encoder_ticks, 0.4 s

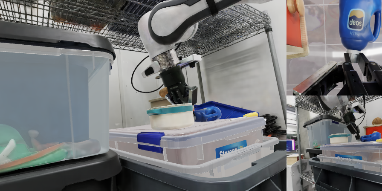R joints 139 -47 -112 -76 -64 88 -68, 704 -70 286, 2 -37 -93, -100 -4 0, 21. Camera 267 334 291, 87 -47 13, -46 -88 -9
3634,1508,774,1185,1315,3045,1276,21

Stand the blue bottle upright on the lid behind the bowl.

3653,1520,778,1236,1326,3006,1250,0
